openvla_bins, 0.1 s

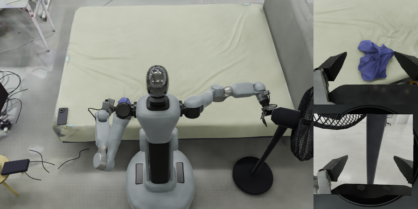R 832 148 2219, 23 91 -34, -97 21 -11, 98. L -317 -4 2410, 22 -31 93, 96 22 -16, 98. Camera 2203, -2 -56 -83

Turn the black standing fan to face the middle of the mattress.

128 131 128 131 129 131 255 128 128 128 128 128 128 255
